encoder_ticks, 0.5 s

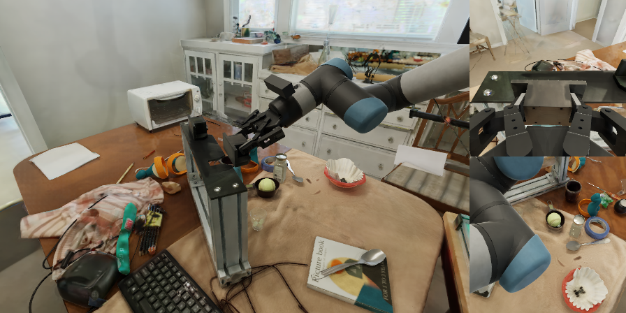R joints -192 -68 104 -145 -32 -67, 669 214 307, 34 80 -50, 92 -40 -1, 51. Camera 295 576 579, 63 -58 -51, -68 -73 -2
-132,1270,3234,395,1685,1285,51

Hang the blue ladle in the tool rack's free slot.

-93,1306,3198,337,1668,1352,11
